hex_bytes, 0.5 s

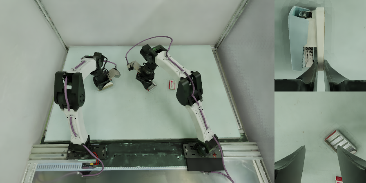R 49 790 485, -39 91 -15, 15 22 96, 55. L -237 836 487, 14 99 3, 42 -4 -91, 9. Camera 867, -1 88 48, 100 1 0

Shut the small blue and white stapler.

8A57A182C8FE8EDB015969FBA1C7CC7A39D8A6EFFF
